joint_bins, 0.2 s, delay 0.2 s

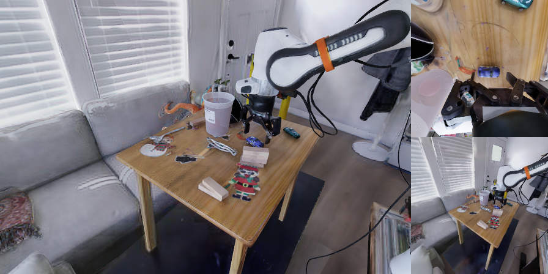R joints 7 1 -12 -120 0 121 -79, 546 -46 30, 1 1 -100, -96 26 0, 88. Camera 339 587 433, 47 -71 -53, -83 -56 1

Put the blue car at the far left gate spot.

128 129 128 127 128 131 128 255
